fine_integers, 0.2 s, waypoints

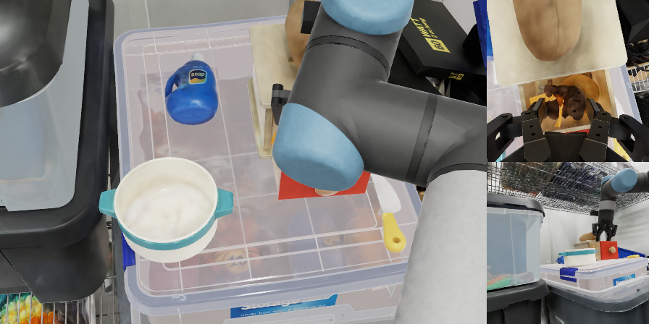R 700 -128 353, 29 1 -96, -16 -99 -6, 52. Camera 152 11 999, 62 -5 -79, -7 -100 0
69964,-12794,35258,-30642,2621,-4530,5223

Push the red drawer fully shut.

69450,-12840,37024,-30646,2555,-4635,5207
